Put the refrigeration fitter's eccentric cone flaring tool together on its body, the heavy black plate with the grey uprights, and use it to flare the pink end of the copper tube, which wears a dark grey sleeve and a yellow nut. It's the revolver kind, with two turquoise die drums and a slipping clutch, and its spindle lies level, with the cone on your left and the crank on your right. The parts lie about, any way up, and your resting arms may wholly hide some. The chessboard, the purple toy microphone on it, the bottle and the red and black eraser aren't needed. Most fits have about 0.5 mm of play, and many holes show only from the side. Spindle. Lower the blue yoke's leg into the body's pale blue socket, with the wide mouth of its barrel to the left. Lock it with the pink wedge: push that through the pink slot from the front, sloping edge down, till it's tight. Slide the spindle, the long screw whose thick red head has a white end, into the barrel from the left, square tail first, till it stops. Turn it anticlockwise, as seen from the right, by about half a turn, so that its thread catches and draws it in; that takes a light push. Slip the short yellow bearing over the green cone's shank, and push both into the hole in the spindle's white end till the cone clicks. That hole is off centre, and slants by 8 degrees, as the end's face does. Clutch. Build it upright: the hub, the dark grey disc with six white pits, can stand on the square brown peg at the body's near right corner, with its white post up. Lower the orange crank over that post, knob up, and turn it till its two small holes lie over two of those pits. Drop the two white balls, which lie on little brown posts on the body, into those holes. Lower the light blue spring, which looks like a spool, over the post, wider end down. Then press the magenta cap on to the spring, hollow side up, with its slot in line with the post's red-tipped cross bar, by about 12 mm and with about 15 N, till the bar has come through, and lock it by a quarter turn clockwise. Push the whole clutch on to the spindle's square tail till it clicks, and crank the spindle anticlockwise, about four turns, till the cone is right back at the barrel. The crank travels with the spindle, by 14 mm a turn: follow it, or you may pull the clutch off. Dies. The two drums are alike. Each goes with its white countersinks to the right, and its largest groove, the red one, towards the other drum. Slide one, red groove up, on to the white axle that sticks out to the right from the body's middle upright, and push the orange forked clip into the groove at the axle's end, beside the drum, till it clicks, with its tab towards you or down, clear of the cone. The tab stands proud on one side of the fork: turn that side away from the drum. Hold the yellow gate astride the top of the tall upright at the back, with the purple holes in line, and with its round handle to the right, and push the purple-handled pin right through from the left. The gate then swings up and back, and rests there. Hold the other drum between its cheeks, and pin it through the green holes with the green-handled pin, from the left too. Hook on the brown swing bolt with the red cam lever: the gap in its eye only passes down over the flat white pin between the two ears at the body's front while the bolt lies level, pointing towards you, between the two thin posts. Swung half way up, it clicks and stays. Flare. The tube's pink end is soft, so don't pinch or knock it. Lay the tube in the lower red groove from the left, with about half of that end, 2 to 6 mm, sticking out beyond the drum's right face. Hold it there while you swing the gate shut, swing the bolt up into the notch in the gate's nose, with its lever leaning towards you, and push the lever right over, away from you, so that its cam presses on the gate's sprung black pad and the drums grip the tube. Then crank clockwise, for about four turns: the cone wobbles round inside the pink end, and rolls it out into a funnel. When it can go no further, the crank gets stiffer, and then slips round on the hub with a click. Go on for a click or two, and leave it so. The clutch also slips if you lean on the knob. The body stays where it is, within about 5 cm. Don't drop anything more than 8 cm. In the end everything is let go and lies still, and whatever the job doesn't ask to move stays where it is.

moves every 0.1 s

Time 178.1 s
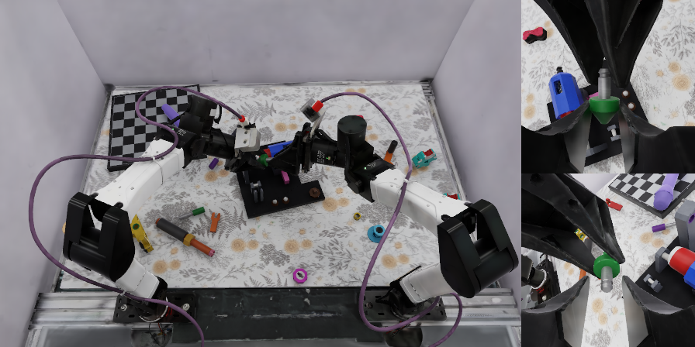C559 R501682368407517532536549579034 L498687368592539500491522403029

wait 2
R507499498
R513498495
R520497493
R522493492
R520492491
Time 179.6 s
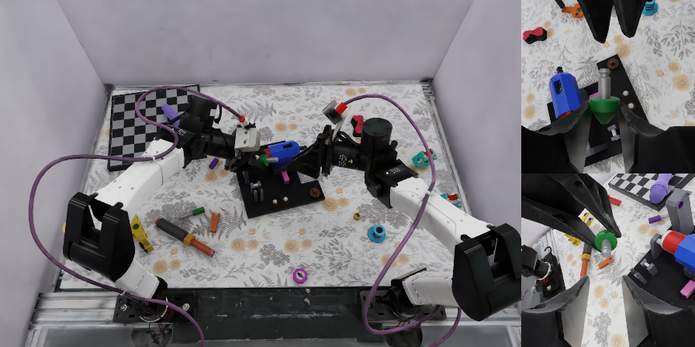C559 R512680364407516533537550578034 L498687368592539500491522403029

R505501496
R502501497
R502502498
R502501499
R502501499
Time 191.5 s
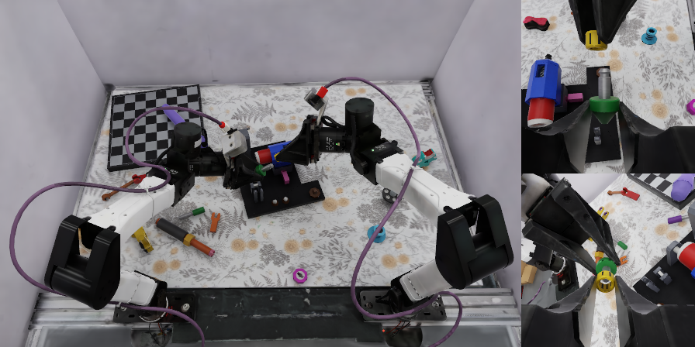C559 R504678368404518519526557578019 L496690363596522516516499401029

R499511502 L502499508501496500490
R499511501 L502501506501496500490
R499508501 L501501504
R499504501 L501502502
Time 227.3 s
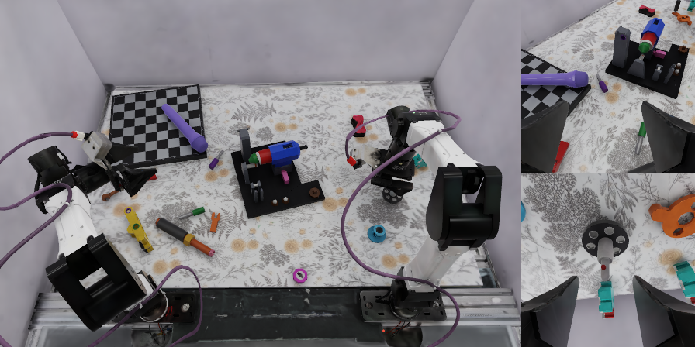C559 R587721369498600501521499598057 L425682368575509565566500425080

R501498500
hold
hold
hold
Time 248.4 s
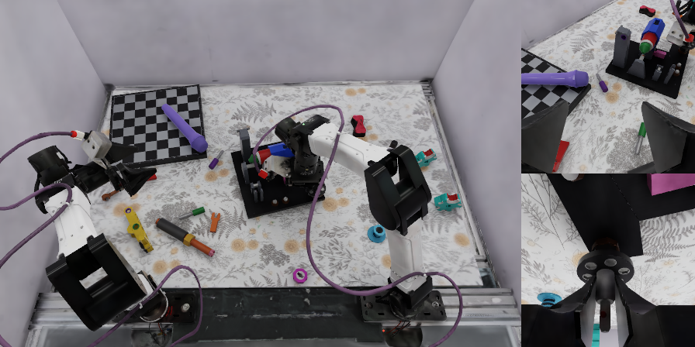C559 R531727371500600501501499600018 L425682369575509566566499425080

R500501500500499500522
R500501500500499500522
R500501500500500500519
hold
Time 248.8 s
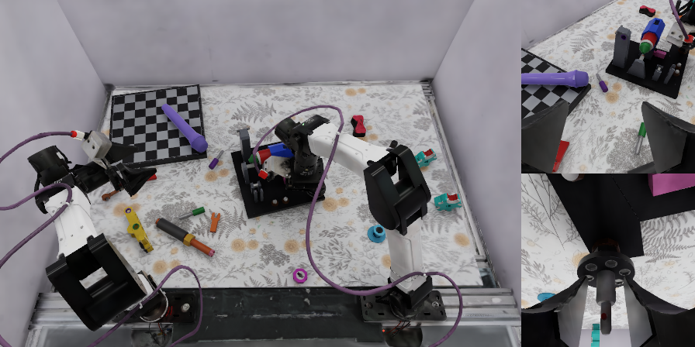C559 R531727371501600500501500600038 L425682369575509566566499425080

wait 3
R499493500
R499486500
R499477499
R499467500
R499463500
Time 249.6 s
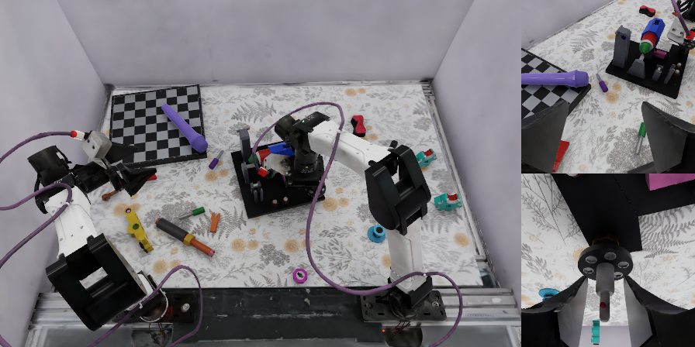C559 R531724372501600500501500600038 L425682369575509566566499425080

R500463499
R501472496
R502479495
R502484496
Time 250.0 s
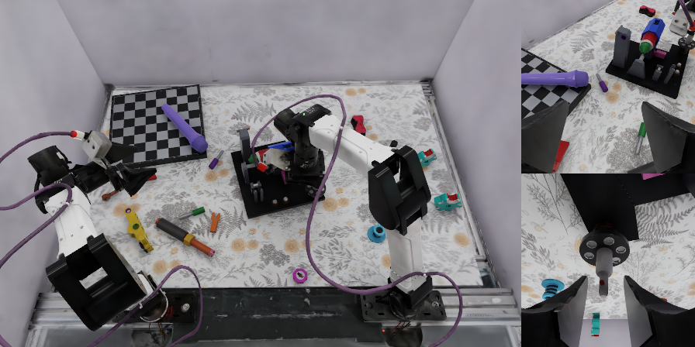C559 R531719372501600500501500600038 L425682369575509566566499425080

R501485498
R500485499
R499486500
R499488500
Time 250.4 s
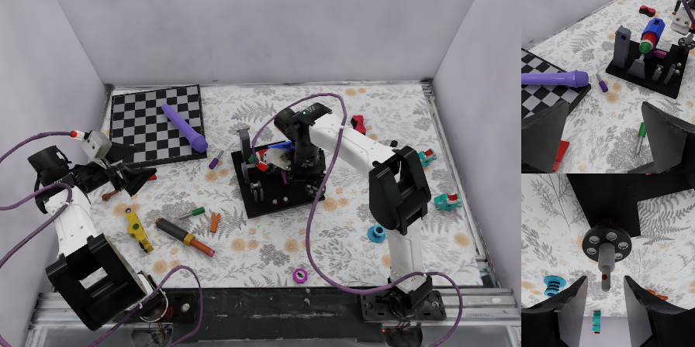C559 R531718371502600499501501600038 L425682369575509566566499425080

R499491500
R499494501
R499498501
hold
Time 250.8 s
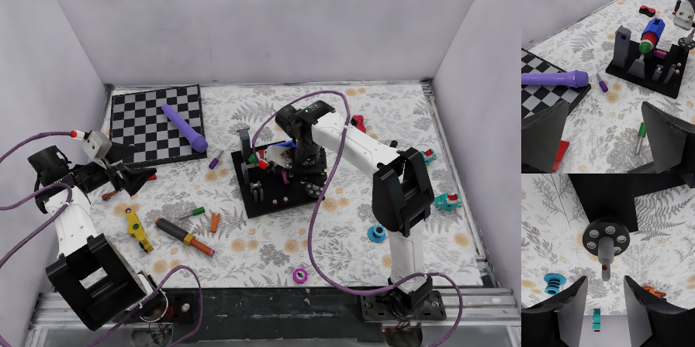C559 R531715371501600501501499600038 L425682369575509566566499425080

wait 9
R506492503500505500500
R512482507501510501500
R523468512502520501506
R535458515502529502506
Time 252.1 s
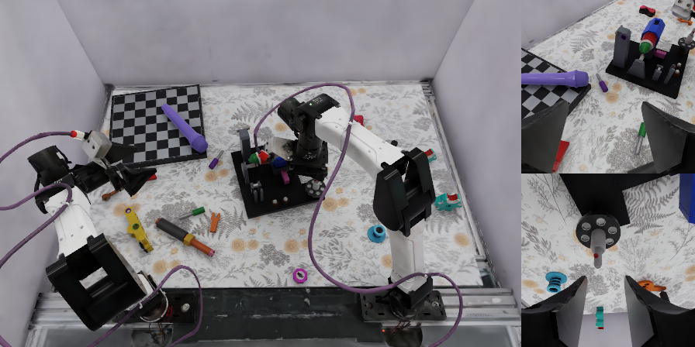C559 R532711373499600503507497600039 L425682369575509566566499425080

R545457517501537502507
R549461515500540502500
R548470512499541501505
R546480510498541501500
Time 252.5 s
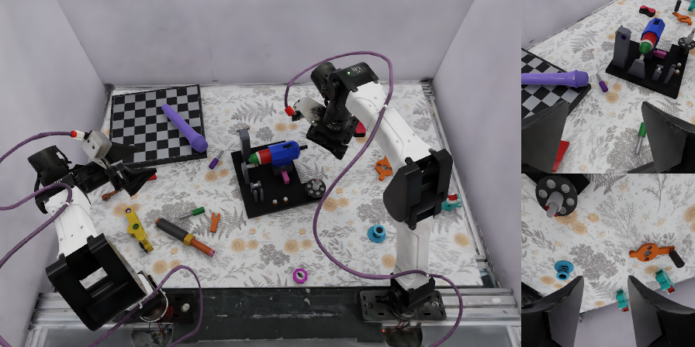C559 R546694382495599513548491587047 L425682369575509566566499425080

R544492511497541501505
R544501513496542501500
R544509516497542502505
R543513518498542502500
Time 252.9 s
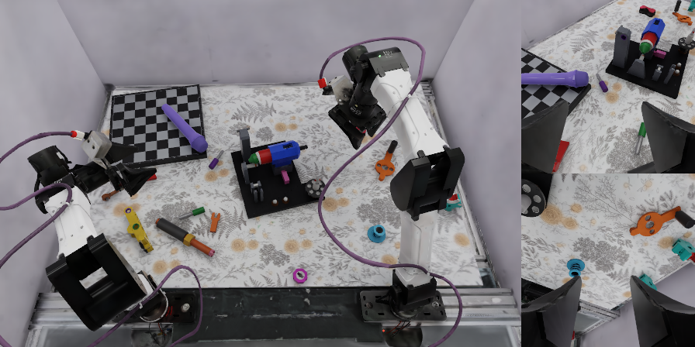C559 R558691386497599514576493565051 L425682369575509566566499425080

R543521520499542502500
R541525523501542502500
R541534527503542502500
R541542528503543502500
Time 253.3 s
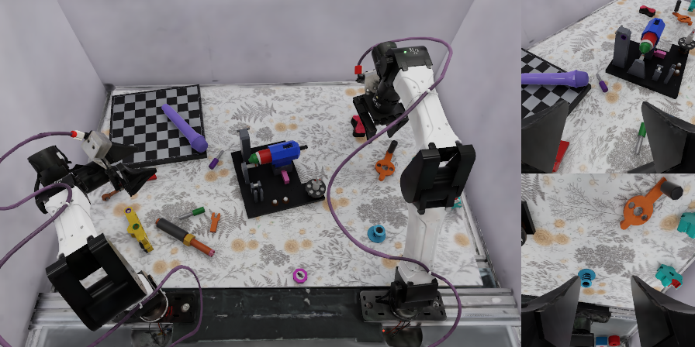C559 R571695391499599515595496530053 L425682369575509566566499425080

R543555528503543502500
R544561531503543502500
R543567531504541501500
R541569532505539501500
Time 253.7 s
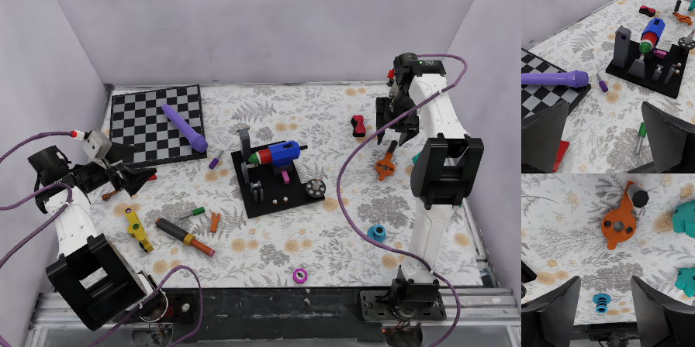C559 R584711398502599516599500484053 L425682369575509566566499425080

R533562526504532500500
R526554522504525500500
R517536516503516499500
R511524510502509498500
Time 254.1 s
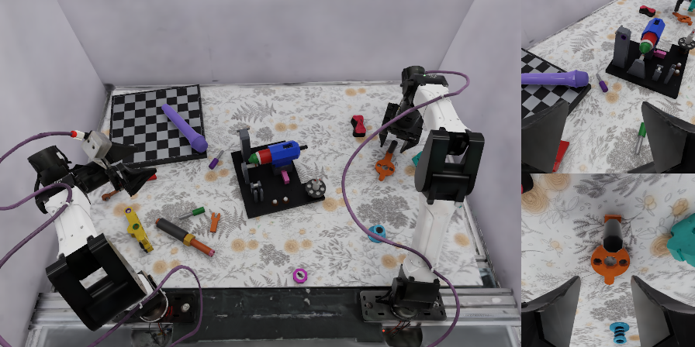C559 R590722403504598518593503463053 L425682369575509566566499425080

R508516505501505497500
R508515501499503497500
R508515499498502497500
R507515497497502497500
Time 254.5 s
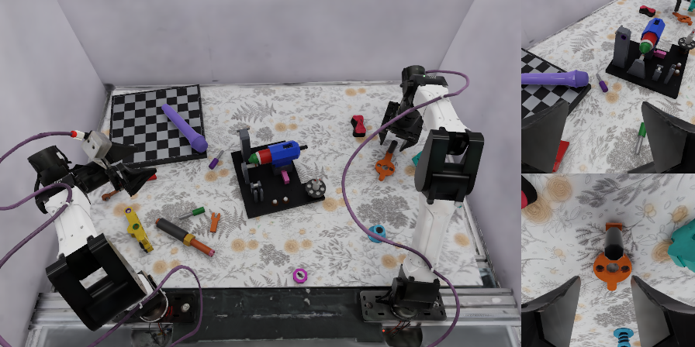C559 R591723405506598521592503460053 L425682369575509566566499425080

R507514497497502498500
R505512497497501499500
R504507498
R502501500
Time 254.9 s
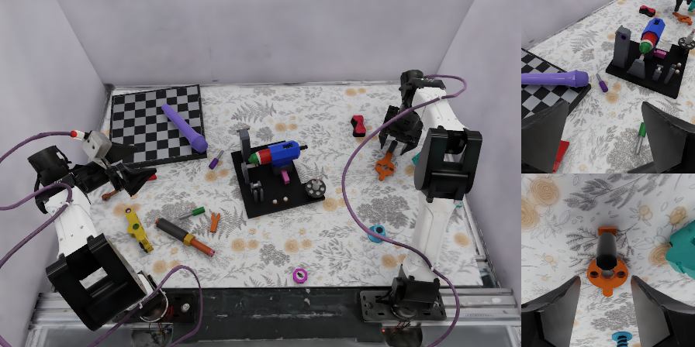C559 R592727404507598518591501459053 L425682369575509566566499425080

R501498500
R500498500
R499498500
R499498500
R499498500
R499498500
R499498500
R499498500
R499498500
R500507503501499500493
R501515504500499500493
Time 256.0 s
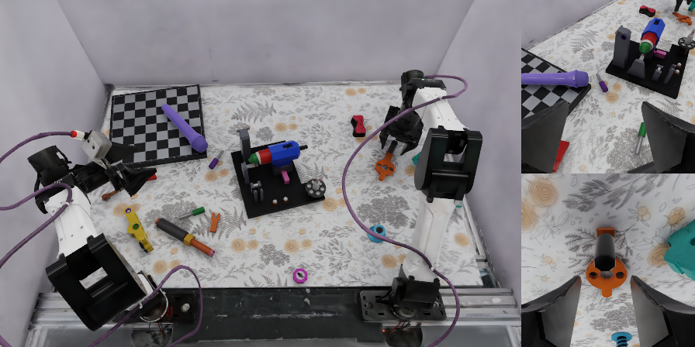C559 R592727404507598518591501459049 L425682369575509566566499425080

R501516504500499500494
R502520504
R502522504
R502523503
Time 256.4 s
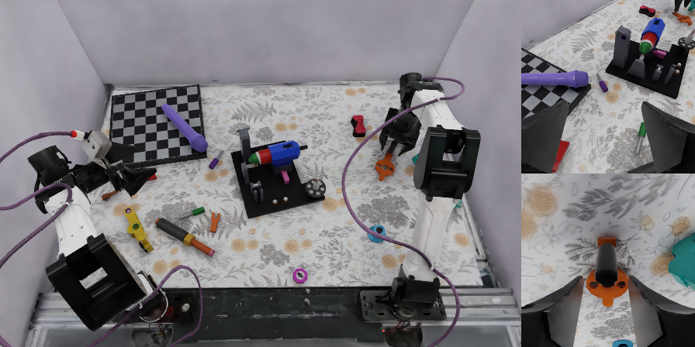C559 R593731406507598519591501459047 L425682369575509566566499425080

R502521503
R502518502
R502516503
R502516502
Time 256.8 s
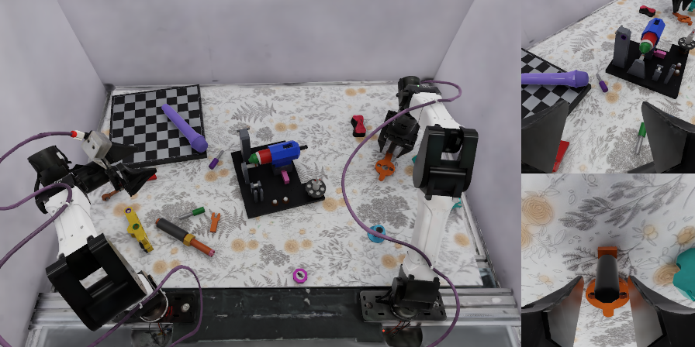C559 R593734406507598519591501459047 L425682369575509566566499425080

R502517502
R502516500
R502513500
R502510499
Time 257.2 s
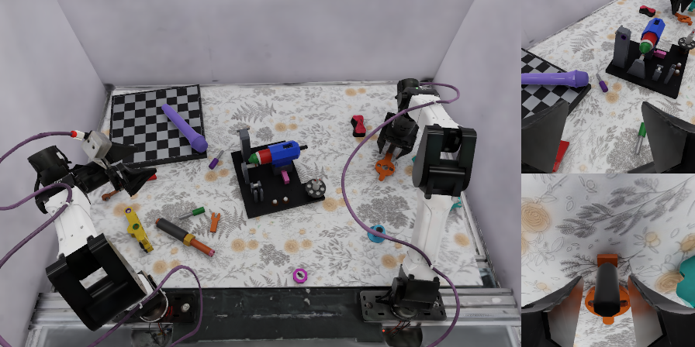C559 R593737407507598519591501459047 L425682369575509566566499425080

R502508500
R501507499
R501507499
R501507499
